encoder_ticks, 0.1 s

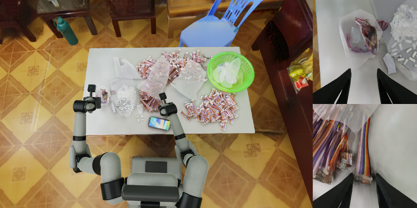R joints -3 2 -20 -102 6 83 2, 484 -55 13, 33 13 -94, 35 -93 0, 34. L joints -5 44 16 -113 52 84 5, 476 381 146, 45 -1 -89, -2 -100 0, 41. Camera 67 -21 1280, 33 2 -94, 3 -100 -1
2008,2067,1824,885,2111,2995,2071,34,1986,2553,2228,758,2645,3003,2102,41

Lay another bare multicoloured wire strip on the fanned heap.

2009,2067,1824,886,2111,2994,2070,25,1986,2553,2228,758,2645,3003,2102,42
